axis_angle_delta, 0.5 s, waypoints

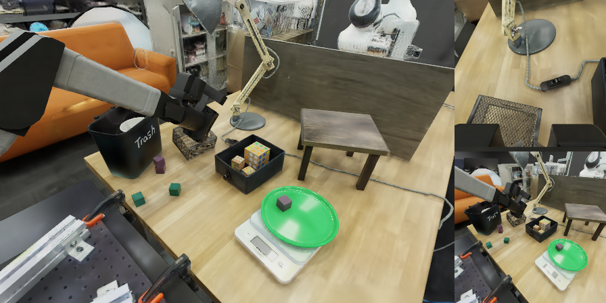R 612 59 74, 76 20 -61, 4 -96 -26, 14. Camera 188 -396 473, 62 52 -59, 64 -77 0

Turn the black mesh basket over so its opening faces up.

position: -3.0 -3.2 -4.4; rotation: -0.23 0.97 0.02 5.3; gripper: 1.4
